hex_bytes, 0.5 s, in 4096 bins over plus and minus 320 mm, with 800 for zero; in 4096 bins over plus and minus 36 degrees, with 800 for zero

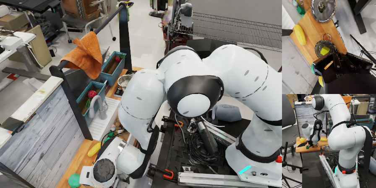R -180 905 291, -19 96 20, 66 28 -70, 9. Camera 926, 0 72 69, 100 0 0

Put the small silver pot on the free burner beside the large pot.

80D7A66898107F581DFFD
